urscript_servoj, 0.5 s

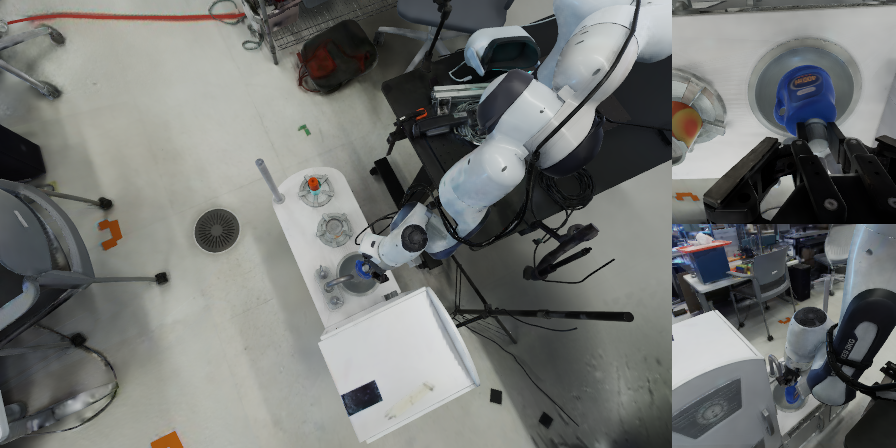R joints 31 74 -9 -95 -4 182 32, 593 232 112, 27 0 -96, 0 100 -1, 24. Camera 742 315 1256, -9 -22 -97, -93 38 0
servoj([0.5351, 1.2932, -0.1575, -1.6526, -0.0620, 3.1790, 0.5571])
rq_move(184)

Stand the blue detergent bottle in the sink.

servoj([0.5380, 1.4133, -0.1724, -1.5081, -0.0397, 3.1762, 0.5807])
rq_move(255)
